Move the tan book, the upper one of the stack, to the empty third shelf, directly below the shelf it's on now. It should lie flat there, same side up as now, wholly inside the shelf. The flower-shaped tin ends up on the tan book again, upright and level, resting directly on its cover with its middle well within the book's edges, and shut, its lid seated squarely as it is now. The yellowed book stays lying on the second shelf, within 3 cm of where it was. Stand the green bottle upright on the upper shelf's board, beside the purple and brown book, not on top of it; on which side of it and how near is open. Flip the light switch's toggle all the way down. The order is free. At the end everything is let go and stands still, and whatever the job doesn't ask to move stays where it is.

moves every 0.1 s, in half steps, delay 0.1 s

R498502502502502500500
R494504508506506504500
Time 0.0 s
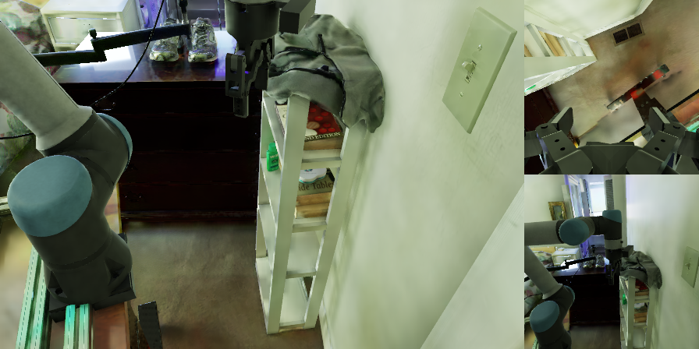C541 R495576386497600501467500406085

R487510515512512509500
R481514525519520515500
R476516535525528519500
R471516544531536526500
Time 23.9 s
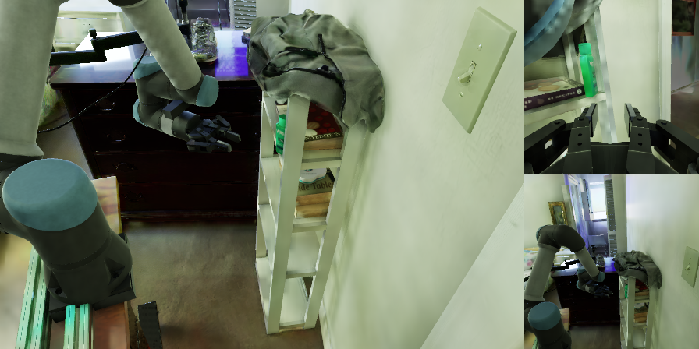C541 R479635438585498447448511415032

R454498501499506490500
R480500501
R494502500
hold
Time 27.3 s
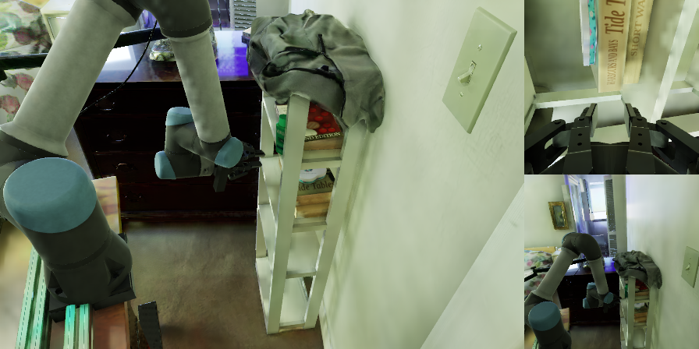C541 R498677475587526543475596492032

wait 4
R506500500
R510504501
R520508503500502500509
R526512504500504500509
R532512506500506500514
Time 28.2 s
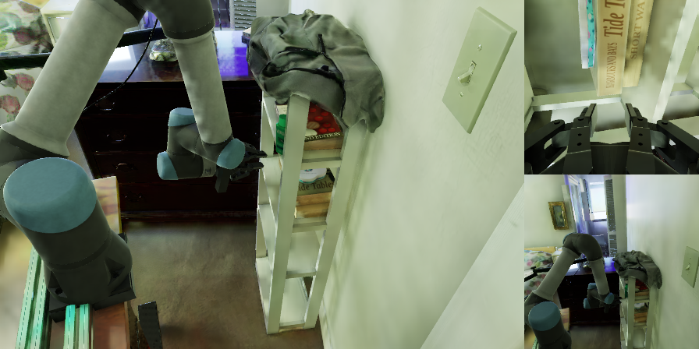C541 R500677475587526542474596492037

R530512504500506500506
R530512504500506500511
R530512504500504500505
R532510508500502500505
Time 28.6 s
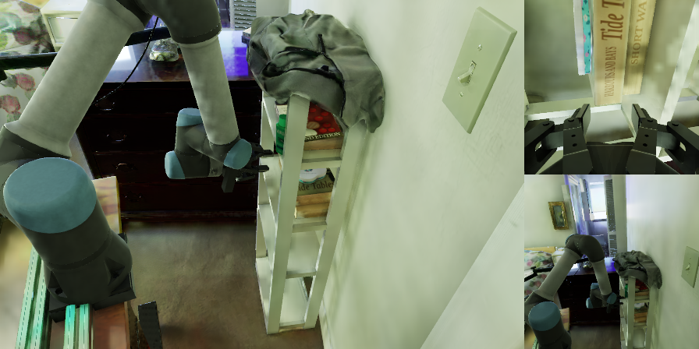C541 R505679476588526539474596493050

R531508510
R529504510
R527504510
R525502509
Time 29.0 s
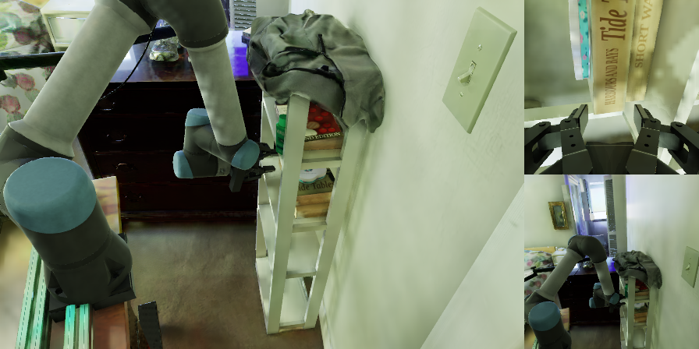C541 R510680478588526539475596494052

R523504509
R518502507500502498500
R516502505
R506498502503502490500
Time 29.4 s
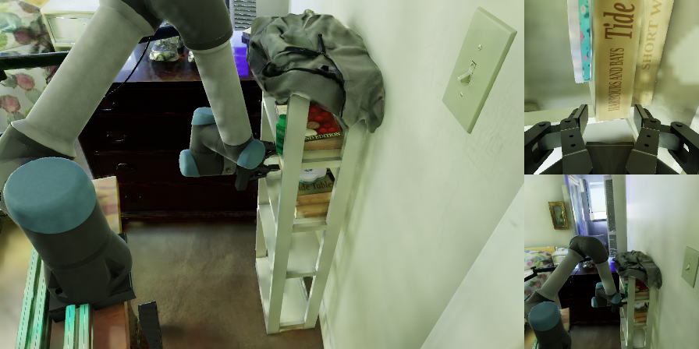C541 R514680479589525538475597494052

R500496500507500484500
R494496498509500479495
R494498498507500480495
R492500498505500482479
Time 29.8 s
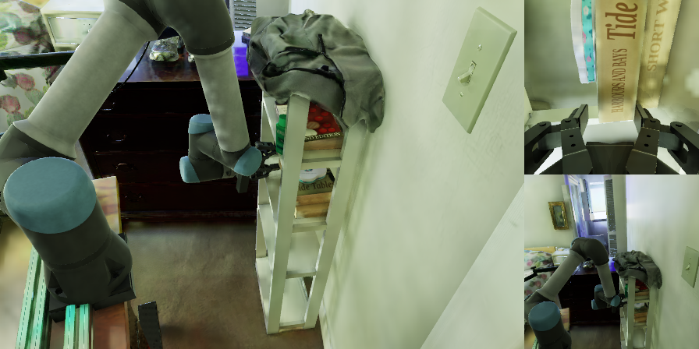C541 R515679479591515539485599498050

R492500498505500486483
R492500500505500490460
R494498500502500496463
R496498502500500498463
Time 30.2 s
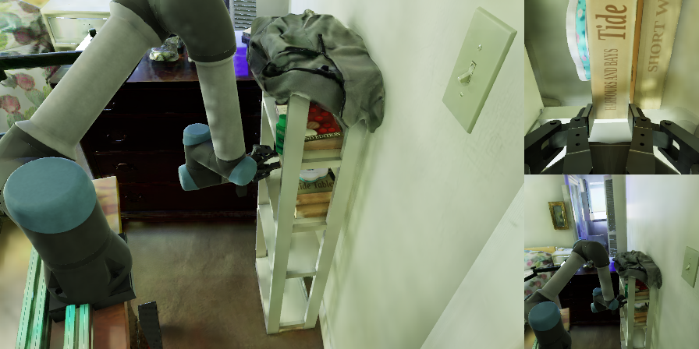C541 R514679479592506539493600501037

R498496502500500498463
R500488502502500496490
R500482502
R500474502502500496490
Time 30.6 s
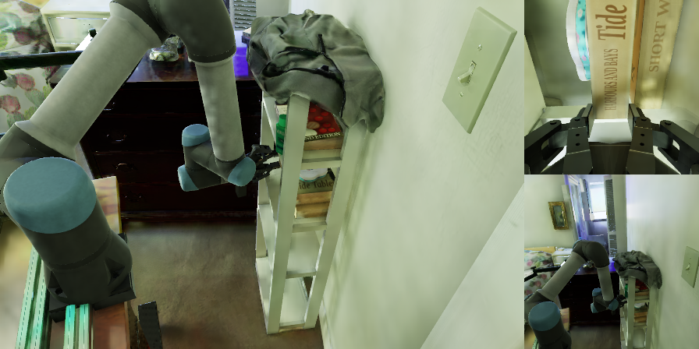C541 R514678478592505539494600502037

R502466504502500494490
R502468502502500494490
R500472502
R500480504
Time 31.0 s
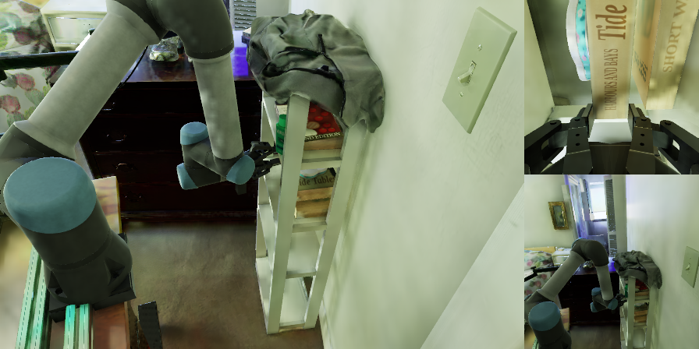C541 R513674478592503539496600502037

R502486504
R502490504
R502490504
R502492504
R502492504
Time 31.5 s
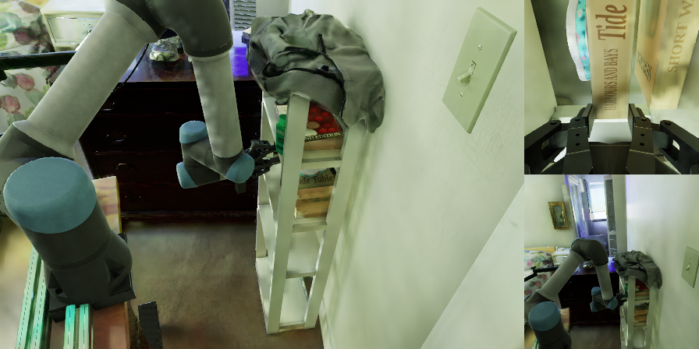C541 R513673478592503539496600502037

R502494504
R500496502
R500498502
hold
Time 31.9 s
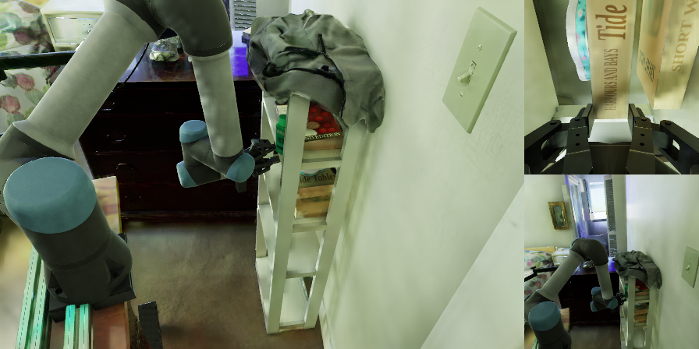C541 R514672478592502539497600503037

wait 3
R496502500500498500490
R480510495500490500490
R459520490500480498490
R435528482498468498490
R413530475498462498490
R392526470496456500490
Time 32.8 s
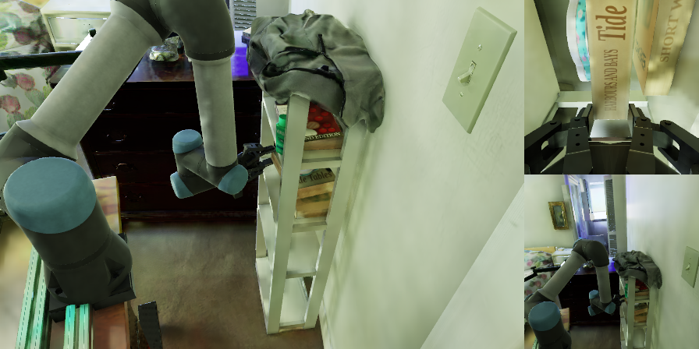C541 R505675477586501551498600503037

R378518467498454498490
R370506466498454498490
R372496466498458498490
R383490471496464498490
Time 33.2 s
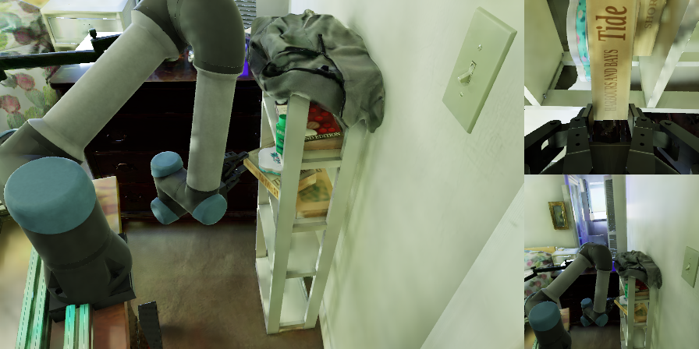C541 R484676472568499573499600501037

R407490477498472498490
R441494483498482500490
R473500488498492502490
R492504494
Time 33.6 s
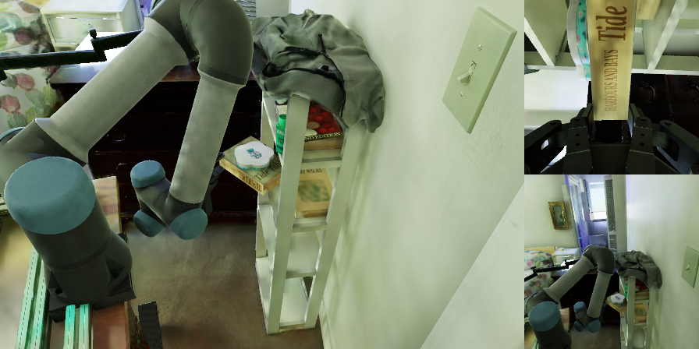C541 R468673469555499584500600500037

R500504496
R500504498
R500504498
R498504498
R498502498
hold
R481508511500492500490
R437522544500470500490
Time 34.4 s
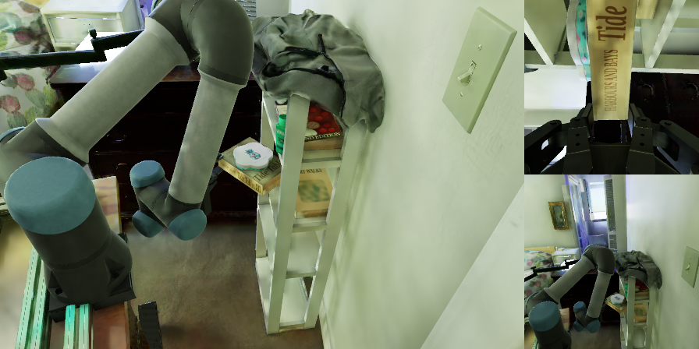C541 R468674469554500584500600500037

R379540575500444500490
R337552587500428500490
R332552568500428500490
R373538543500448500490
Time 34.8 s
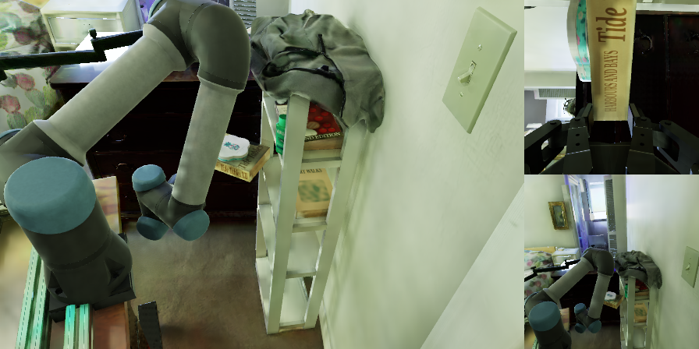C541 R447681481524500597500600500037

R437520516500474500490
R482506505500494500490
hold
hold
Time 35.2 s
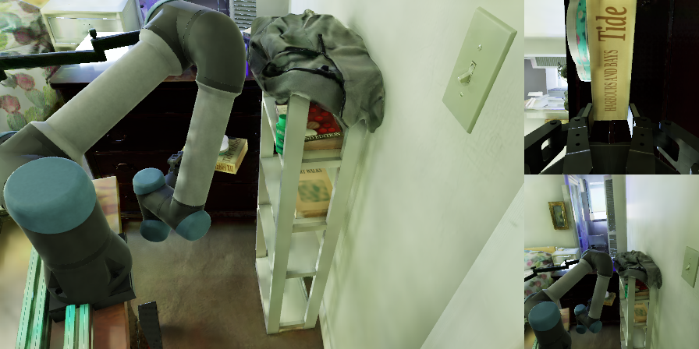C541 R435684484507500600500600500037

hold
R504514502500502500490
R514548505500508500490
R524598505500518500490
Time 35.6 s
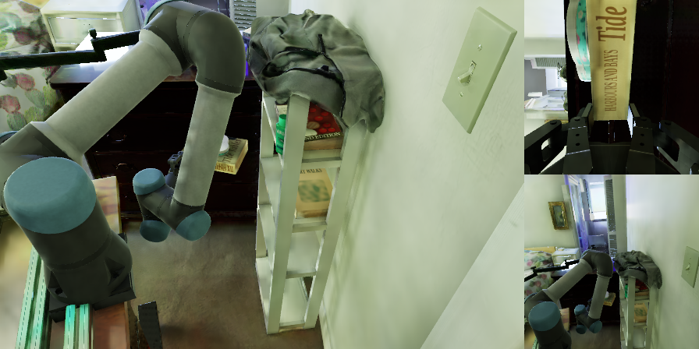C541 R436685484508500600500600500037

R528642498500526500490
R525668483500530500490
R518676465500530500490
R509666452500530500490
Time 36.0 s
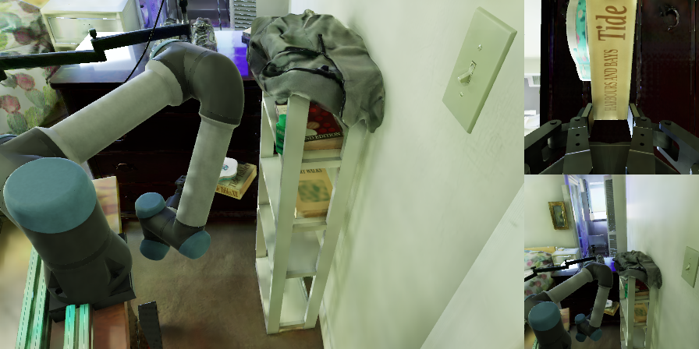C541 R441710483524500597500600500037

R503636450500524500490
R498590460500516502490
R499540480500506500490
R498510494
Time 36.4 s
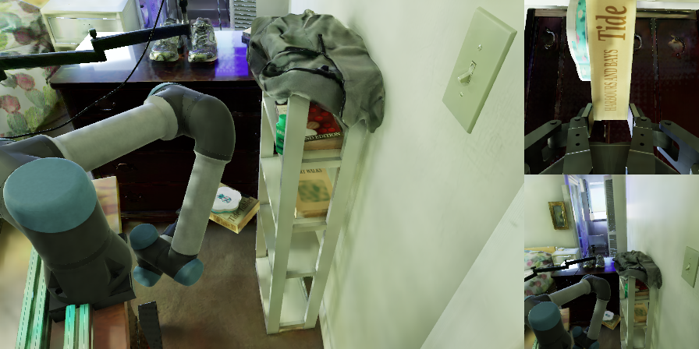C541 R442732476537500593500600500037

hold
hold
hold
R522504501500508502490
R578516501500526502490
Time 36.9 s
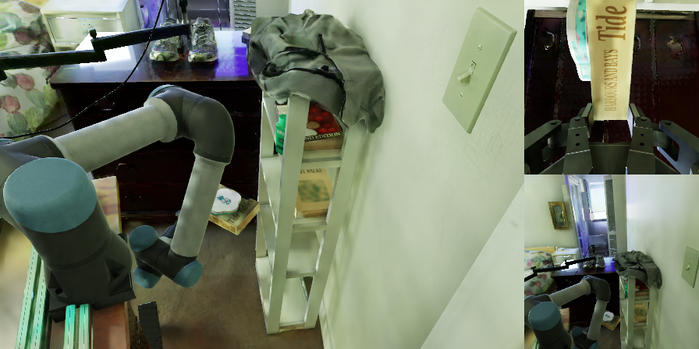C541 R442733475537500593500600500037

R648528497500550504490
R701532486500566502490
R712528472500572504490
R688520465500564502490
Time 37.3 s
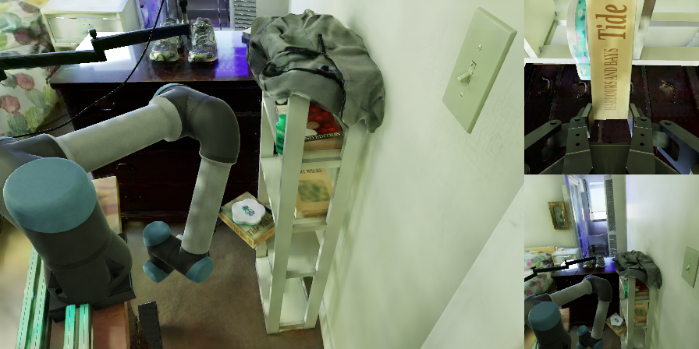C541 R467738474563501577498600500037

R628510471500544502490
R563502486502522500490
R518496499502506500490
R506494504
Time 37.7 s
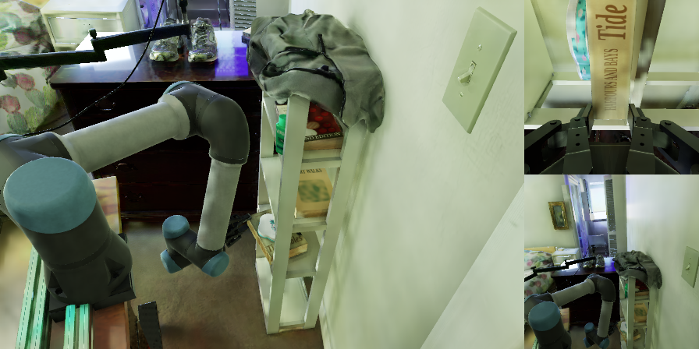C541 R488741469581502559497600500037

R504496502
R504496502
R504496502
R502498502
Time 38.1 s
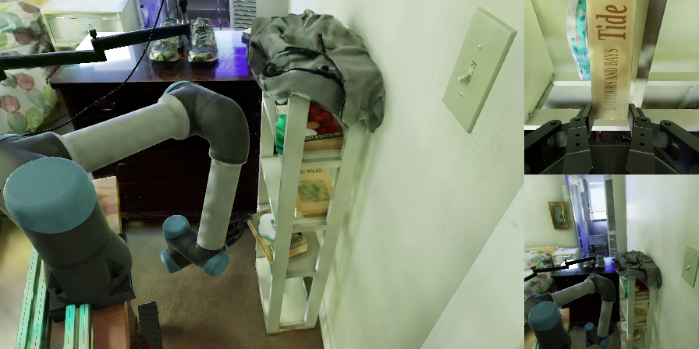C541 R488741469581502559497600501037

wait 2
R504500504500502500490
R508502506
R511502511500506500490
R511504513500508500490
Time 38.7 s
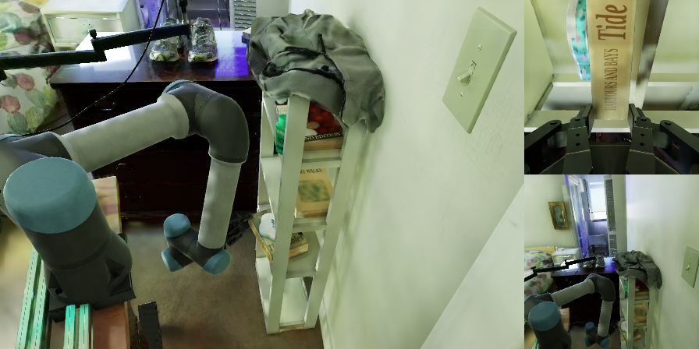C541 R489741470581502558497600501037

R511504515500508500490
R509504513500506500490
R509502513
R507502512500504500490
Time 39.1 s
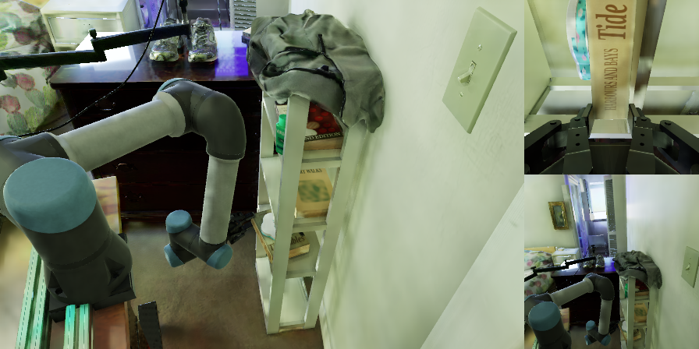C541 R491741472584502554497600501037

R507502512500504500490
R507502510500506500490
R508502508
R506502508
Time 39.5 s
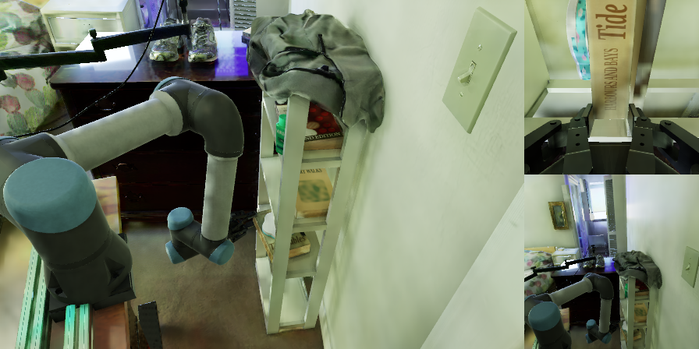C541 R492742473586502552497600500037

R504500508500502498490
R504502508
R504502506500504500490
R502504504
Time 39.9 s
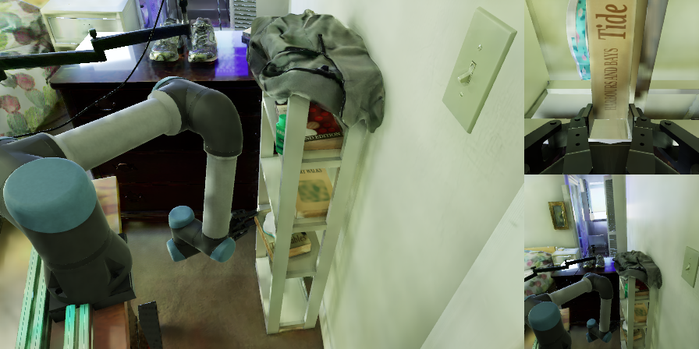C541 R494742474586502550498600501037

R500504502
R500504504
R500506504
R500506502500502500490
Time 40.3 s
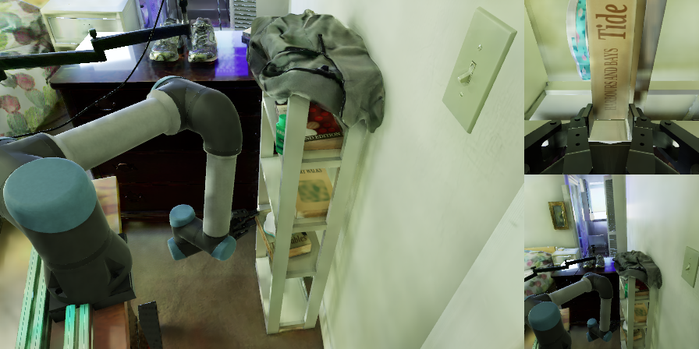C541 R494742475587502550497600501037

R500508500
R498510500
R498512500
R496512498
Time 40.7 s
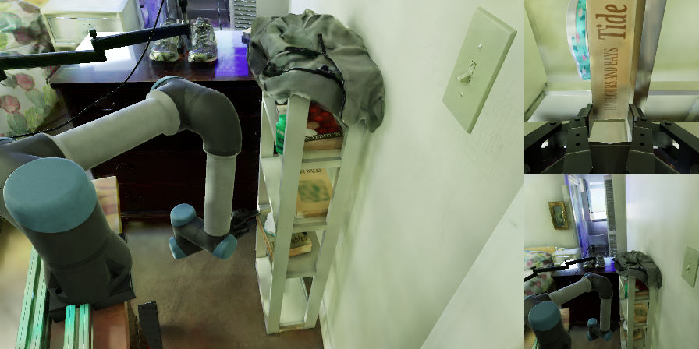C541 R495742476587502549497600501037

R496512496
R496510496
R496510496
R496510496498500500519
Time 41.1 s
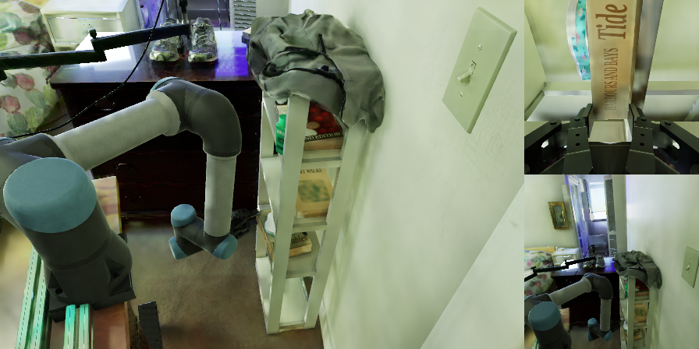C541 R495743476587502549497600501037

R496510496498500500519
R496506496498500500519
R498502498500500500512
hold
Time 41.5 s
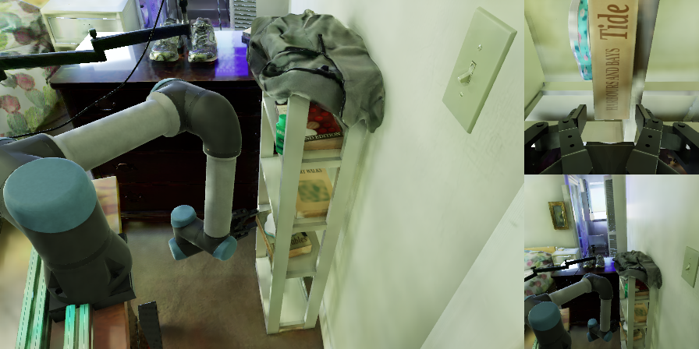C541 R495744476587502549498600501056

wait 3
R494502496
R488502493
R481500489
R477498487500504500500
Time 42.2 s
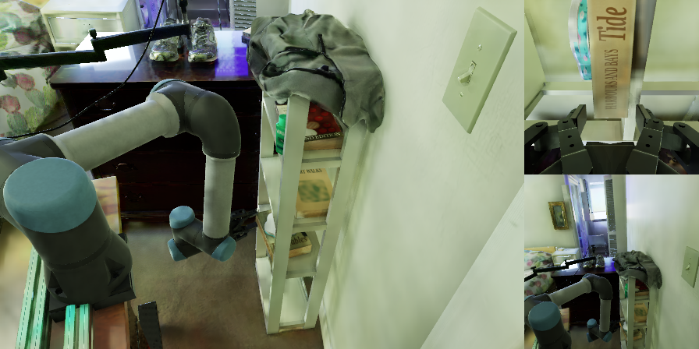C541 R494744475587502549498600501056

R481496489500516502486
R488494491500528502486
R496490496500538500473
R500488498500542500485
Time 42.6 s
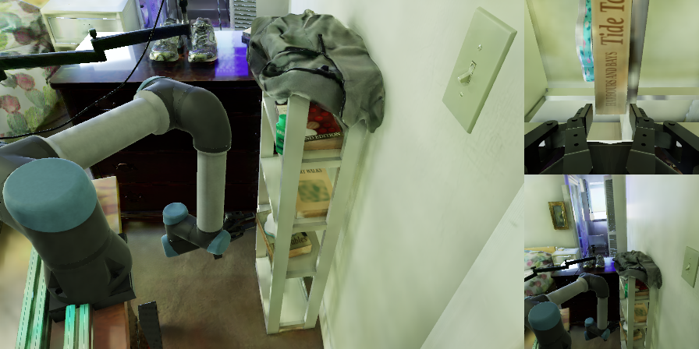C541 R490744472592503538497600500041

R504488502502538500470
R506486504502532500482
R514488507502518498475
R519490511502508498489
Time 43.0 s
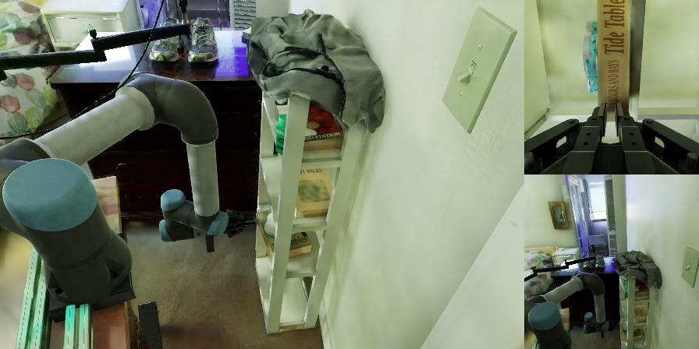C541 R491743471599503517497600501010

R527494512502500500491
R531494512
R532496508
R533494510
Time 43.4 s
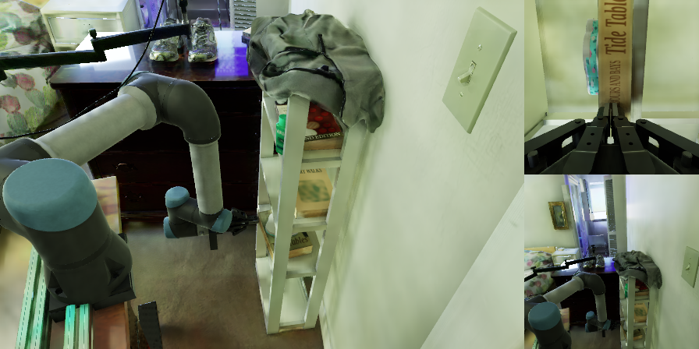C541 R494743472599503516497600501001

R530494508
R526494507
R522494505
R520494507
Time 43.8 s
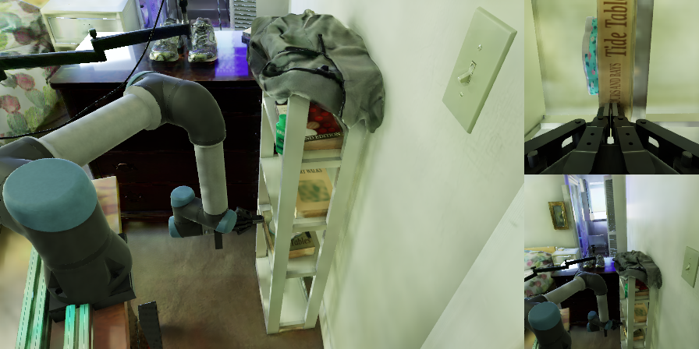C541 R498743473599503516497600501001

R518494505
R516494505
R506494504
R498494504
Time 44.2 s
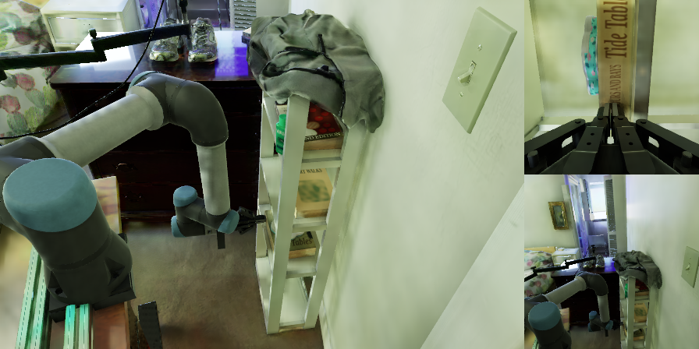C541 R500743473599503516497600501001

R490492501
R488492501
R486490501
R490490503
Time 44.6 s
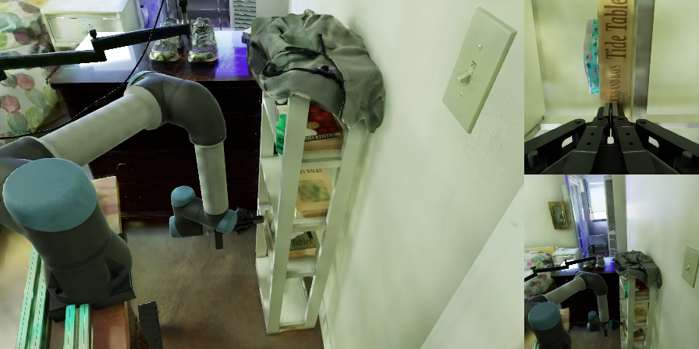C541 R498743473599503515497600501001

R490484503502500498527
R486478505502500498527
R484470503502500498540
R484466503502500500540
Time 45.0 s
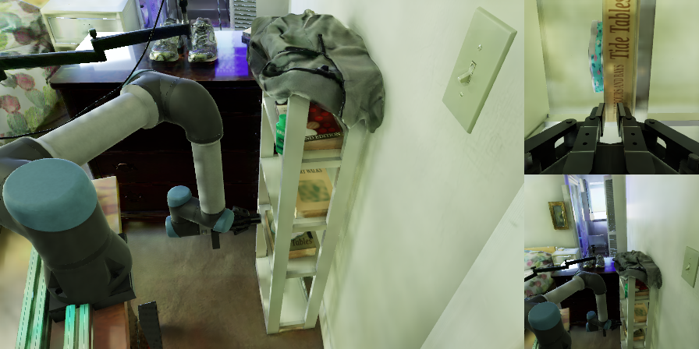C541 R495741472599503515497600501020

R490470503502500500540
R492474506500500500540
R498484506500500500536
R500488506500500500524
